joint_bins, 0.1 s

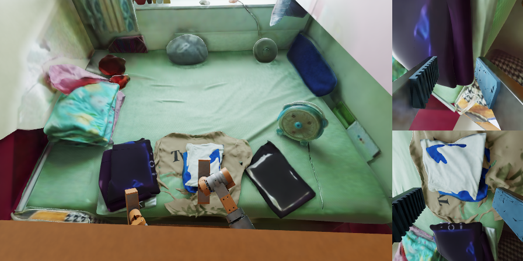R joints 105 -109 -117 -77 -25 73 121, 406 -16 221, 51 0 -86, -86 -1 -51, 76. L joints -68 -92 130 -90 55 76 21, 308 320 113, 44 43 -79, -83 -15 -54, 41. Torso joints 134. Base. Camera 61 0 1009, 61 2 -79, 3 -100 -1

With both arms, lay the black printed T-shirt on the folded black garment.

128 128 128 128 128 128 128 220 127 128 128 128 128 128 128 119 128 128 128 128
